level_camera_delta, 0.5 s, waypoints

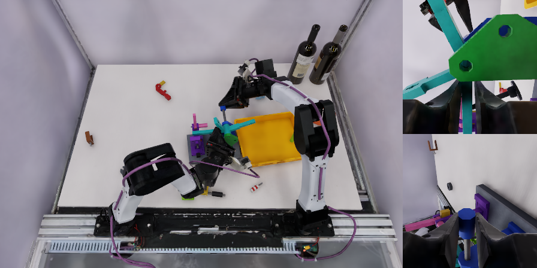R 61 832 600, -86 48 17, 50 86 6, 20. L 37 834 477, 40 1 92, -3 100 0, 12. Camera 970, -2 87 49, 100 3 0

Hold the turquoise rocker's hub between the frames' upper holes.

R502502479500499500480 L500500500500500500488
